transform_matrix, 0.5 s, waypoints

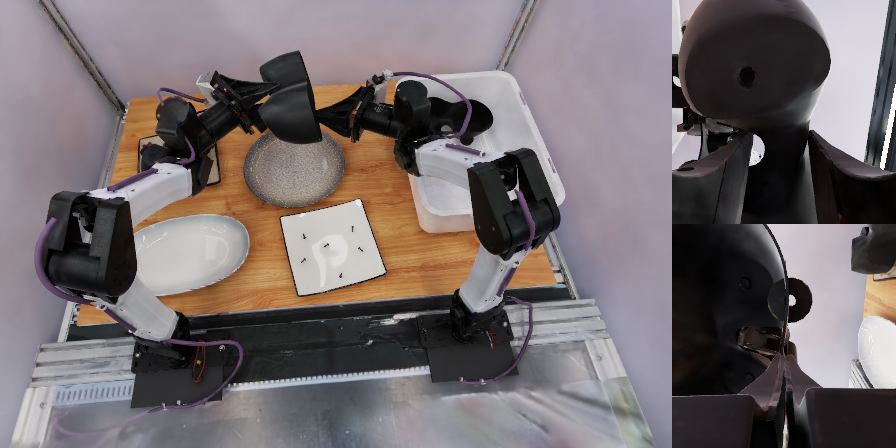R 400 -26 270, 48 88 0, -3 1 -100, 2. L 399 56 331, 55 -82 18, 3 23 97, 39. Camera -166 -18 847, 47 -3 -88, -8 -100 -1
right matrix: 0.879 -0.030 0.476 0.400 -0.475 0.013 0.880 -0.026 -0.032 -0.999 -0.003 0.270; gripper: 0.002
left matrix: 0.834 0.034 0.551 0.399 0.530 0.233 -0.815 0.056 -0.156 0.972 0.177 0.331; gripper: 0.039

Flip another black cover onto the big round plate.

right matrix: 0.878 -0.030 0.477 0.401 -0.477 0.013 0.879 -0.036 -0.032 -0.999 -0.003 0.273; gripper: 0.028
left matrix: 0.834 0.026 0.551 0.399 0.530 0.234 -0.815 0.056 -0.150 0.972 0.182 0.332; gripper: 0.000
